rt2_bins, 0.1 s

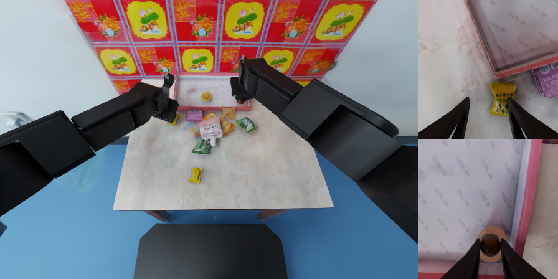R 701 -103 29, 23 1 -97, 10 -100 2, 25. L 622 165 25, 35 -9 -93, -32 -95 -3, 47. Base. Camera 221 23 557, 49 -1 -87, 1 -100 2

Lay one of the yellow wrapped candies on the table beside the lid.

0 126 129 126 129 129 128 207 127 127 127 128 128 129 133 128 128 128
